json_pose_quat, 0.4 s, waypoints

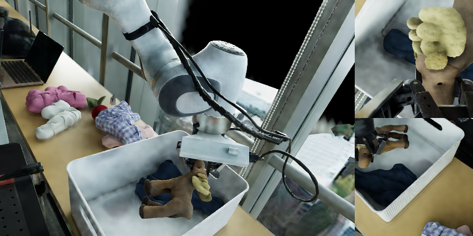R 686 -138 151, 17 2 -98, -73 68 -11, 40. Camera 293 -411 554, 61 63 -48, 78 -58 22
{"arm": {"position": [0.686, -0.138, 0.151], "rotation": [0.085, -0.400, 0.912, -0.024], "gripper": 0.040}}

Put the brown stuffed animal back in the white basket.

{"arm": {"position": [0.699, -0.139, 0.090], "rotation": [0.098, -0.399, 0.911, -0.033], "gripper": 0.001}}
